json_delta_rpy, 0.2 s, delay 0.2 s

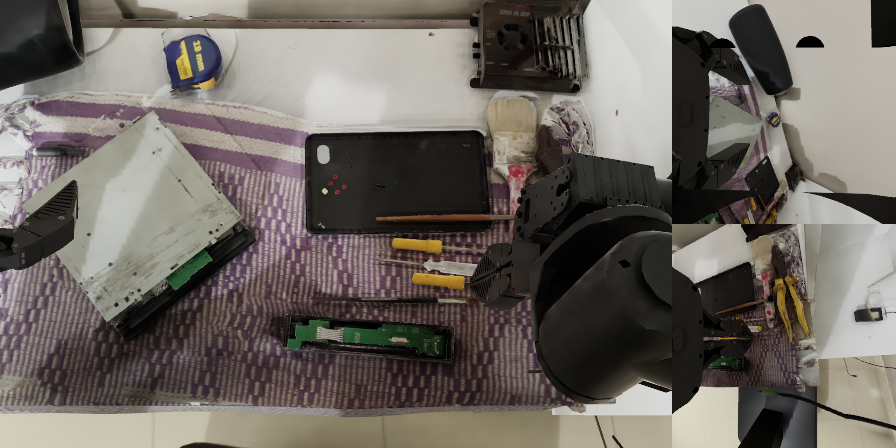R 349 -110 43, -1 21 -98, -100 -4 0, 2. L 375 334 151, 78 -23 -58, -27 -96 2, 108. Camera 157 18 797, 29 4 -95, 15 -99 0

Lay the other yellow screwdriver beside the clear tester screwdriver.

{"right": {"position": {"x": 0.0, "y": -0.4, "z": -5.6}, "grip": 0.00}}
